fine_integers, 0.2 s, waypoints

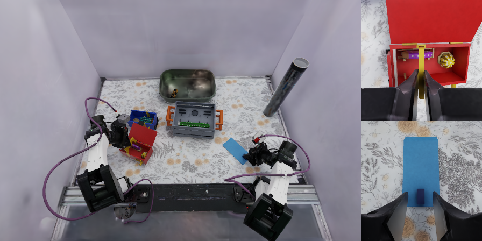R 183 -286 69, 65 53 -54, 63 -78 0, 40. L 232 312 96, 46 -41 -78, -39 -89 24, 8. Camera -196 38 975, 54 1 -84, 0 -100 -1
18290,-28648,6861,-23603,-8336,-12923,3968,23191,31240,9585,26376,-4484,7881,771

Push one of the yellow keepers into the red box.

18289,-28647,6859,-23594,-8337,-12918,4054,23270,31272,9585,26309,-4526,8118,0
